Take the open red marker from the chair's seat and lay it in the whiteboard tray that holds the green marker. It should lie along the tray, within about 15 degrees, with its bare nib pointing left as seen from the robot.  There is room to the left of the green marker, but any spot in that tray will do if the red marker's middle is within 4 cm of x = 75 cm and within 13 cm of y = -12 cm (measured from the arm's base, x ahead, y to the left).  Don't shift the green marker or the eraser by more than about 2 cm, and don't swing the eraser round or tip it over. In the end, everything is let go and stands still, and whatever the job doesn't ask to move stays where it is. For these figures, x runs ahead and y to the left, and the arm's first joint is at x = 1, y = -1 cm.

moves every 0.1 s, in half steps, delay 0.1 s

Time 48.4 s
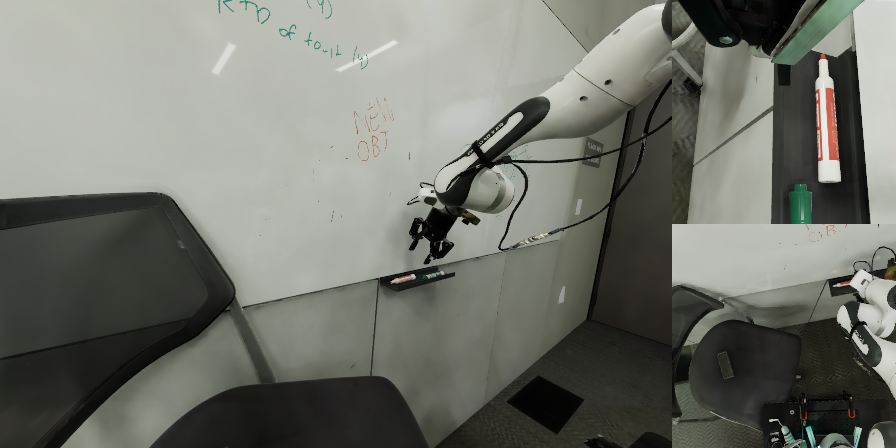C508 R570554455475590536552544427063e622446335

hold
R498502504
R498502504
R498502504
R498502504
R498502504
R498502504
R498502504
R498502504
R498502504
R497502503
R497502503
R497502503
R497502503
R498502504
R498500504
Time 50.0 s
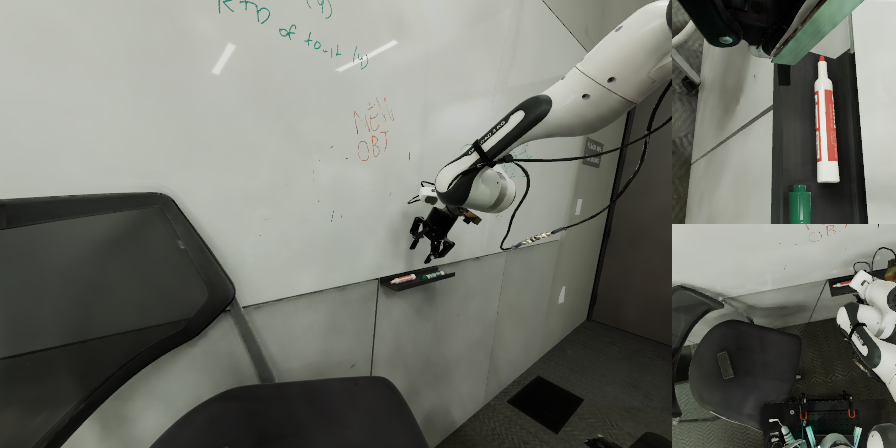C508 R570554455475590537552545427063e622445334

R498500504
R498498504
R498498504
hold
hold
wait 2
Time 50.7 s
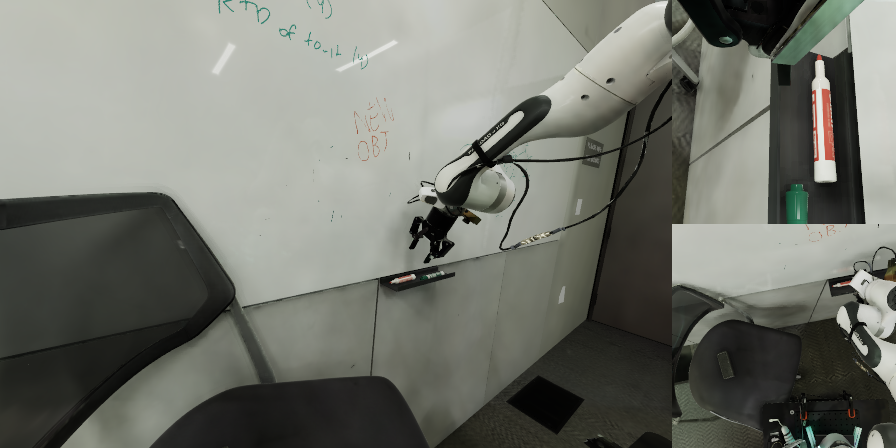C508 R569554455474589537552545427063e622445334

hold
hold
hold
hold
hold
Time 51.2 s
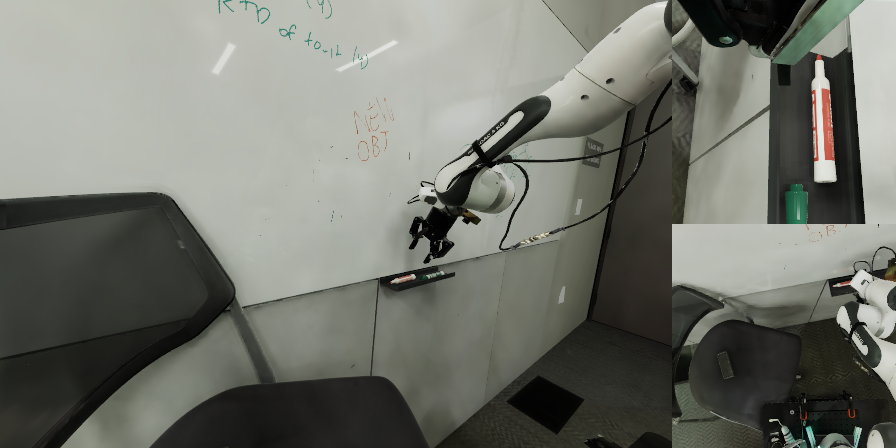C508 R569554455474589537552545427063e622445334

hold
hold
hold
hold
hold
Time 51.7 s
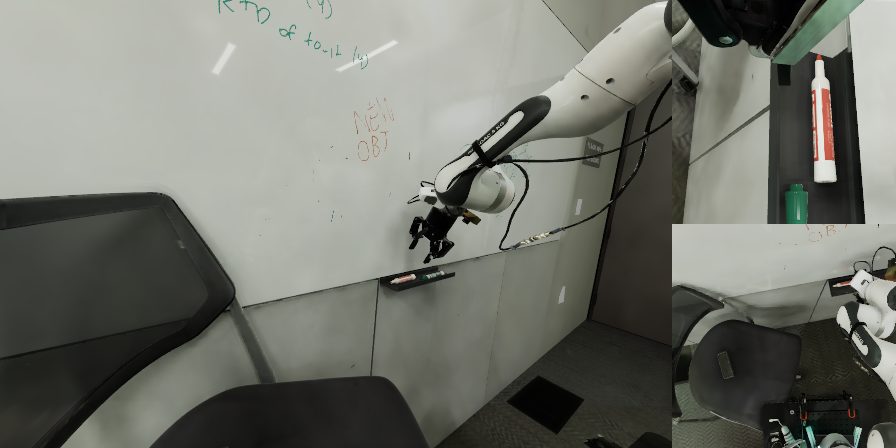C508 R569554455474589537552545427063e622445334

done
